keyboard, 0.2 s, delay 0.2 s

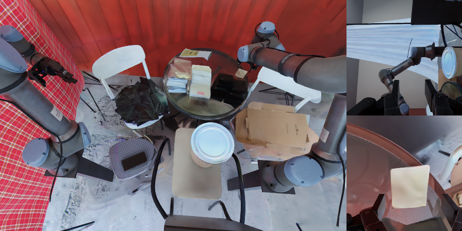R 485 893 787, 0 100 0, 83 0 -56, 73. L -466 645 504, 87 0 -50, 0 100 0, 36. Camera 946, 1 90 44, 100 -1 0

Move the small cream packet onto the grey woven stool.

R> a1 f9 w1 x1
